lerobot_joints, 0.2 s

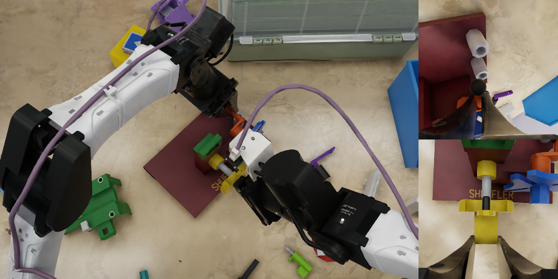R joints 49 71 34 -6 4 1, 211 -65 87, 50 52 -69, 73 -68 2, 28. L joints -36 126 106 -52 6 -82, 371 -26 84, 17 -26 -95, 69 -66 30, 10. Camera 1 1 849, 38 1 -93, 0 -100 -1
{"right_j1.pos": 48.6, "right_j2.pos": 71.2, "right_j3.pos": 34.3, "right_j4.pos": -5.8, "right_j5.pos": 3.5, "right_j6.pos": 0.6, "right_grip.pos": 31, "left_j1.pos": -35.6, "left_j2.pos": 126.4, "left_j3.pos": 106.3, "left_j4.pos": -51.5, "left_j5.pos": 6.3, "left_j6.pos": -82.0, "left_grip.pos": 11}

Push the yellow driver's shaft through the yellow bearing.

{"right_j1.pos": 48.5, "right_j2.pos": 74.0, "right_j3.pos": 35.9, "right_j4.pos": -5.0, "right_j5.pos": 3.1, "right_j6.pos": 1.1, "right_grip.pos": 0, "left_j1.pos": -35.6, "left_j2.pos": 126.4, "left_j3.pos": 106.3, "left_j4.pos": -51.5, "left_j5.pos": 6.3, "left_j6.pos": -82.0, "left_grip.pos": 0}
